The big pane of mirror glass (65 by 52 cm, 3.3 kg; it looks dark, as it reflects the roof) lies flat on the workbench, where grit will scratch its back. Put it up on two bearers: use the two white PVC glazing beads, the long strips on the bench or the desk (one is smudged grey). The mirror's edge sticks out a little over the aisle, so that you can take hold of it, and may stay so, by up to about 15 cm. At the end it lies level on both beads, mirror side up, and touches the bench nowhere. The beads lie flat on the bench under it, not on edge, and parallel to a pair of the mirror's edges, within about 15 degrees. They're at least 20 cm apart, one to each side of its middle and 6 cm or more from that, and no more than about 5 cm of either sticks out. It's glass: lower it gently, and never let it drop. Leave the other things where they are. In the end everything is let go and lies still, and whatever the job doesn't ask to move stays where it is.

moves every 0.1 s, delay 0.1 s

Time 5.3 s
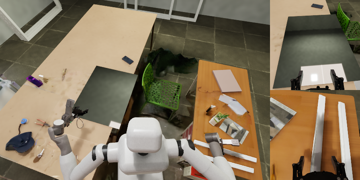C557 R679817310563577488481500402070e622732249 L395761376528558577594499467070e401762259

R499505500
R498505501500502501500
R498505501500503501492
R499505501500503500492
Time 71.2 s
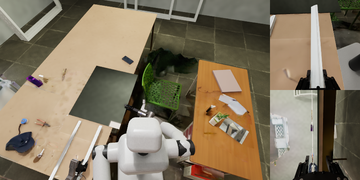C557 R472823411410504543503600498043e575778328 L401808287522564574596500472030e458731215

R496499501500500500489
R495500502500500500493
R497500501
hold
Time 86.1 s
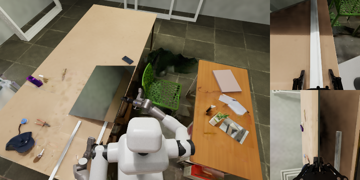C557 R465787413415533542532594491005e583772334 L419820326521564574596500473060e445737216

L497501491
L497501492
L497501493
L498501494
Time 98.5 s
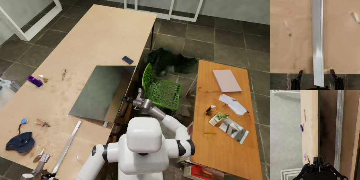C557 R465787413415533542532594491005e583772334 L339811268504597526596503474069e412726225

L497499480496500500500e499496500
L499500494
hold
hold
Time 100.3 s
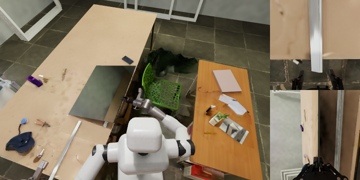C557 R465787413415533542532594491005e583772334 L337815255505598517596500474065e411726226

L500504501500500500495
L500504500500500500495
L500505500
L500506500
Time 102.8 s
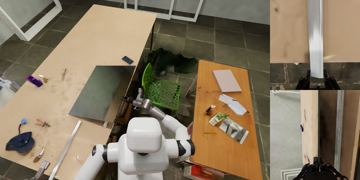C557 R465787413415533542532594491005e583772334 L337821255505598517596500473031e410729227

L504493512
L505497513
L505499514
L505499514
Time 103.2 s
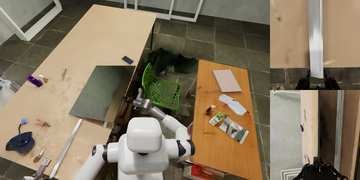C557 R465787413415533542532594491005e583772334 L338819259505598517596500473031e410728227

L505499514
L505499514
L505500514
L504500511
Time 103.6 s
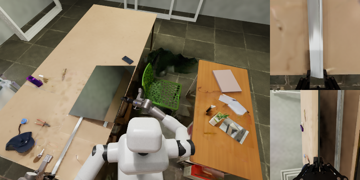C557 R465787413415533542532594491005e583772334 L340819265505598517596500474031e410728227

L503500511
L504499513
L505499516
L505499516
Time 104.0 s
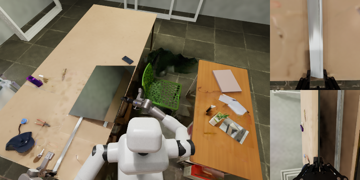C557 R465787413415533542532594491005e583772334 L341819270505598517596500474031e410728227

L504500516
L504500515
L505499515
L504499511
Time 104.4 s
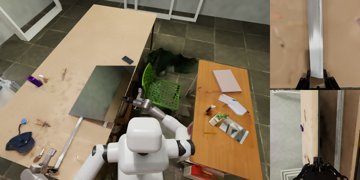C557 R465787413415533542532594491005e583772334 L342819275505598517596500474031e409729227

L504500512
L504500514
L505499516
L505499515
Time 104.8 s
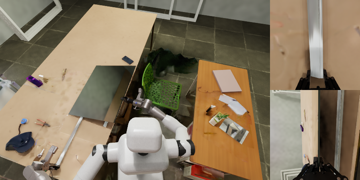C557 R465787413415533542532594491005e583772334 L344819280505598517596500474030e408729228

L505500515
L505500516
L505499516
L504499512
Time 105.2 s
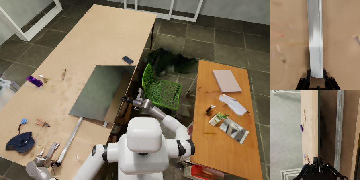C557 R465787413415533542532594491005e583772334 L346819286505599517596500474030e407730229

L504499512
L504500514
L505500516
L505499516
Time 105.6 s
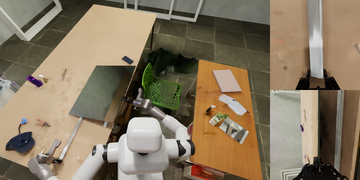C557 R465787413415533542532594491005e583772334 L347819290505599516596500474030e406730230

L505499516
L505499516
L506500516
L504500512
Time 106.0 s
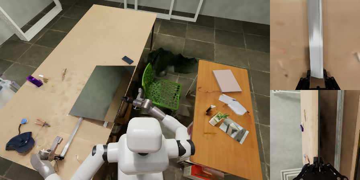C557 R465787413415533542532594491005e583772334 L348819296505599516596500474030e404731232

L504499512
L505499513
L506499516
L505500516
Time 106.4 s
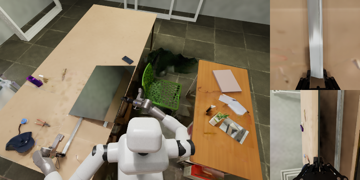C557 R465787413415533542532594491005e583772334 L350819301505599517596500474030e402732234

L505500516
L505499515
L506499516
L504499512
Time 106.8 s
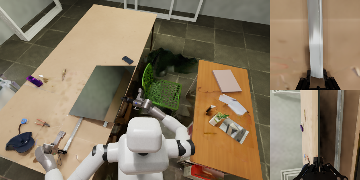C557 R465787413415533542532594491005e583772334 L351819307505599517596500474030e400732236

L504500512
L505500513e493496506
L506499516e492496507
L505500513
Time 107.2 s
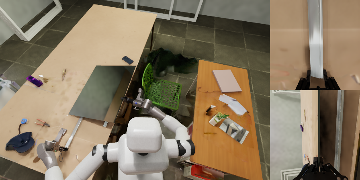C557 R465787413415533542532594491005e583772334 L353819312505598517596500474030e398732238

L505500514
L506500515
L506499516
L504499511
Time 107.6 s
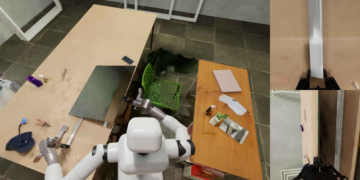C557 R465787413415533542532594491005e583772334 L354819318504599517596500474030e396732241

L504499512
L505500513
L505500516
L505499516
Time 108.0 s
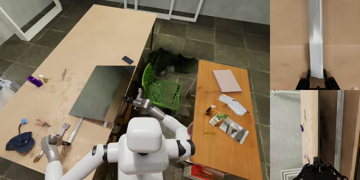C557 R465787413415533542532594491005e583772334 L356819322504599517596500474030e394733244

L505499515
L505500515e492495510
L505500515e492494511
L503500509
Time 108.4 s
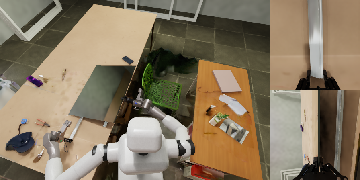C557 R465787413415533542532594491005e583772334 L357819329505598518596500473030e391733247

L503501508
L504500512
L505500514
L505499515
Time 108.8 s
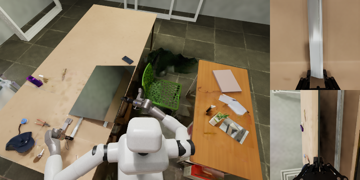C557 R465787413415533542532594491005e583772334 L359819333505598517596500473030e389732251

L504499515
L504499515
L504500515
L504500511
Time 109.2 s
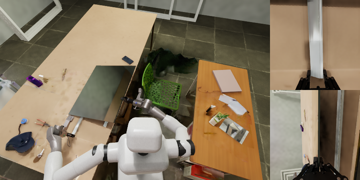C557 R465787413415533542532594491005e583772334 L360819339505598517596500473030e387732255

L503500510
L504500512
L504499515
L505499515
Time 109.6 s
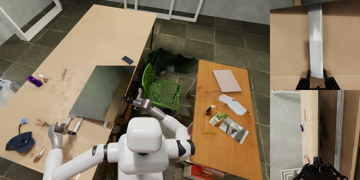C557 R465787413415533542532594491005e583772334 L361819343505598517596500473030e385732258

L504499515
L504500514
L504500515
L503500510e495492511
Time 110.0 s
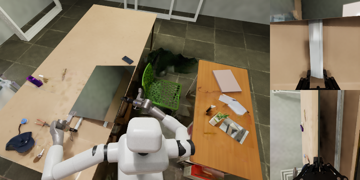C557 R465787413415533542532594491005e583772334 L363819349505598517596500473030e383732263

L503499510e495491511
L503500511
L504500513
L504500514
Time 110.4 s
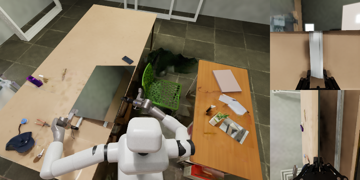C557 R465787413415533542532594491005e583772334 L365819354505598517596500473030e381729269

L504499514
L503499514
L503499514
L502499511
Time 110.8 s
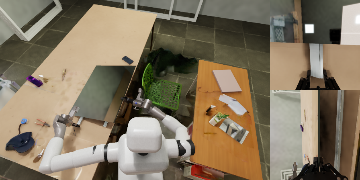C557 R465787413415533542532594491005e583772334 L367819360505598517596500474030e380726275

L502500510
L502501510
L501500509
L501500508
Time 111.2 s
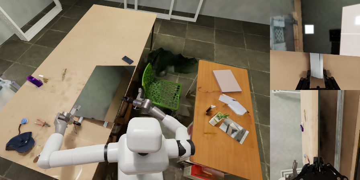C557 R465787413415533542532594491005e583772334 L368819364505598517596499474030e378720280

L501500507
L500501506
L500502504
L500502503
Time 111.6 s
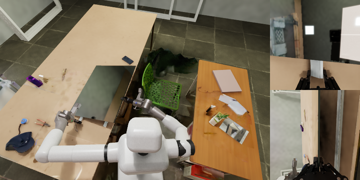C557 R465787413415533542532594491005e583772334 L368819368505598518596500473030e378714287

L501502503
L501501503e501499506
L501501503e500500505
L501501504
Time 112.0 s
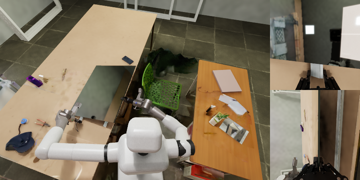C557 R465787413415533542532594491005e583772334 L369820369505598517596500473030e378711290

L501501504
L501501504
L501501504
L501501504
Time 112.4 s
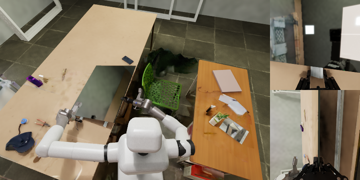C557 R465787413415533542532594491005e583772334 L369820371505598517596500473029e379710293

L501501505
L501501505
L501500503
hold
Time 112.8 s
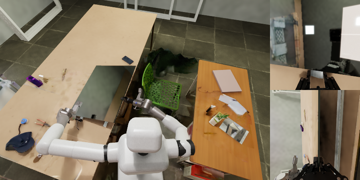C557 R465787413415533542532594491005e583772334 L370820372505598517596500473029e379709295

hold
hold
hold
L501500501500500500522
L500500501500500500522
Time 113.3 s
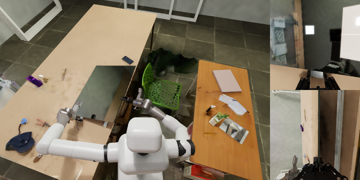C557 R465787413415533542532594491005e583772334 L370820372505598517596500473030e379709295

L500500500500500500519
L500501499500500500505
hold
hold
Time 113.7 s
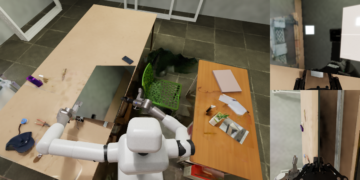C557 R465787413415533542532594491005e583772334 L370820373505598517596500473050e379710294

hold
L496489488500500500510
L493477476500500500510
L496469477502499498513
L500464482503498497508e507550449
L495460479503497498509e509527459
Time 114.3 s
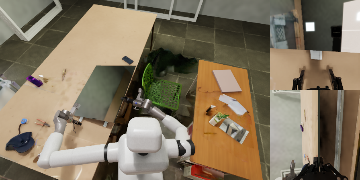C557 R465787413415533542532594491005e583772334 L367813363503599514596501471063e379722278

L493464476502498499506
L496481485
L499494495
hold
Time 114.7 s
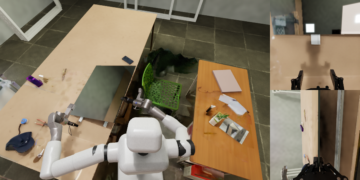C557 R465787413415533542532594491005e583772334 L365801356504599517596500473069e382728267

hold
hold
R501506499501500502496
R503512499501500503496
R505518498500500503496
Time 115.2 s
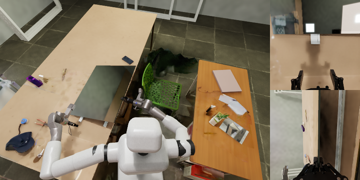C557 R465788413415530542530595492005e583772334 L365801356504599516596500473069e382728267

R505519498500500502496
R504519498500500502496
R504519498500500502496
R503516497500500502496
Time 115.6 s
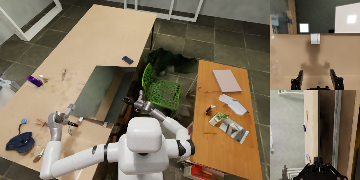C557 R467793413413526543525596493005e584774331 L365801356504599516596500473069e382728267

R503516497500500502496
R503516497500499503496
R503518497500499503496
R503518497500500503496
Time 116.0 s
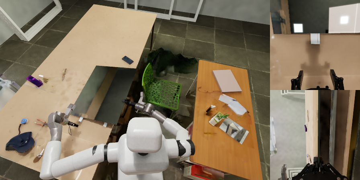C557 R468799413412522543521597494005e585775329 L365801356504599516596500473069e382728267

R502518497500500503496
R501514497
R500513497500500502496
R500514497501499503496
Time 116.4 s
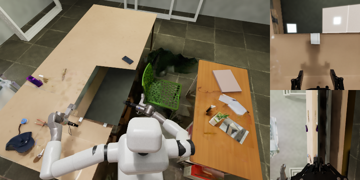C557 R469804412412518543518598495005e584776328 L365801356504599516596500473069e382728267

R500516496501499504496
R499514496501499504496
R499514496500500503496
R499516495499500501497
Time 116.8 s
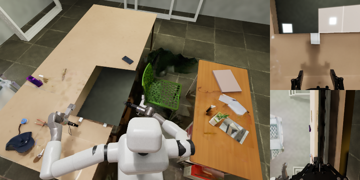C557 R470808413411512543512599497004e582777328 L365801356504599516596500473069e382728267

R499516495499499501497
R500516496499499501497
R500516496499499501497
R499515496
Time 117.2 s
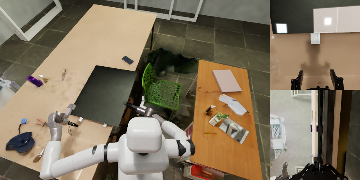C557 R470810413410508544508600498004e581777327 L365801356504599516596500473069e382728267

R499514496499499500497
R499514496500500500497
R499512495
R499512495499499500497
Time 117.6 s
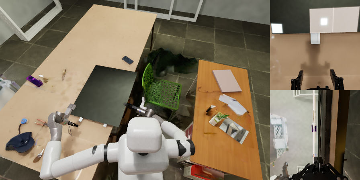C557 R470813413410506544506600499004e579778328 L365801356504599516596500473069e382728267

R499513496
R499513496499499500497
R499513496
R499513495499499500497
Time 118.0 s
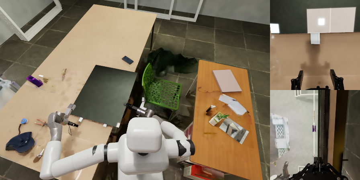C557 R470815413410503544503600499004e577778328 L365801356504599516596500473069e382728267

R499513495
R499513495499499500497
R499513495
R499512495
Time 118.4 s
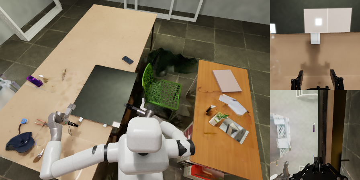C557 R470816413410502544502600500004e576778328 L365801356504599516596500473069e382728267

R499511496
R499510495
R499509495
R499508495
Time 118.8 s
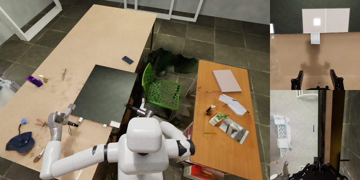C557 R470817413410501544501600500004e575778328 L365801356504599516596500473069e382728267

R499508495
R499508496
R499507496
R499506496
R500506496499500499539
R500506496499500499539
R501506498500500499530
R503505500500500499510
R502502501
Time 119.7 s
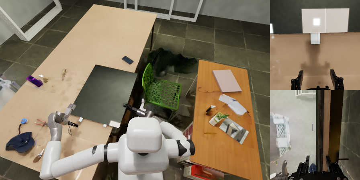C557 R469819411410502543502600499042e575778328 L365801356504599516596500473069e382728267

hold
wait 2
R506499498500500500507
R511498495500500500508
R514499493500500500505
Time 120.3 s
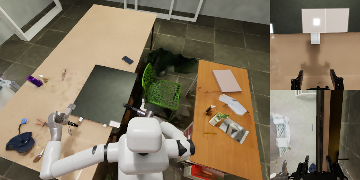C557 R471818411410502543502600499046e576778328 L365801356504599516596500473069e382728267

R509500495
R508499496500501500511
R510496494500500500511
R513496493499500500507
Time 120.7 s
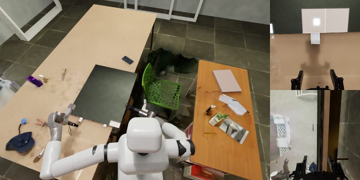C557 R474818409410502543502600500053e580778326 L365801356504599516596500473069e382728267

R513496494
R508498495
R514490492500500500511
R522480488500500500511
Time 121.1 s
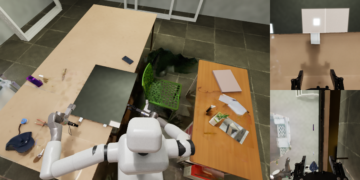C557 R479816407410502543502600499060e585778323 L365801356504599516596500473069e382728267

R526475488500500500507
R523475488
R512485492
R504496497
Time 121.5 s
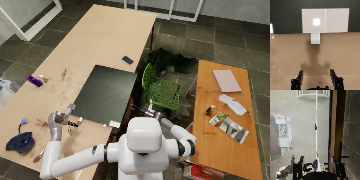C557 R488807403410502543502600499070e598776318 L365801356504599516596500473069e382728267

hold
hold
hold
hold
